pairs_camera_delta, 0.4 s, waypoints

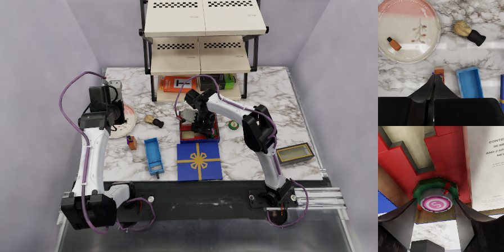R 100 24 1019, -1 50 87, 19 -85 49, 51. L -276 -38 851, -2 -25 97, 100 -4 1, 0. Camera 929, 0 -51 -86

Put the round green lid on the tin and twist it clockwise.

R: position x=+13 y=-32 z=-41 rotation rx=+0.3 ry=-4.9 rz=-1.2 grip=-1 | L: position x=+0 y=+0 z=+0
